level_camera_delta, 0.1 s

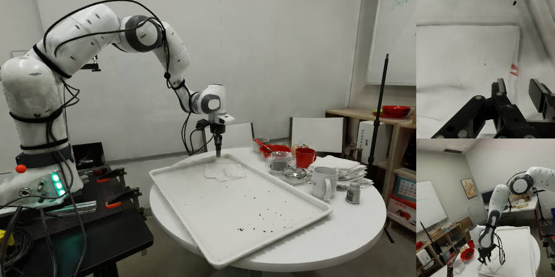R 33 394 1083, -1 100 1, 2 -1 100, 35. Camera 458, -1 27 96, 100 5 0

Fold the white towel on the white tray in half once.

R507509504499501499499
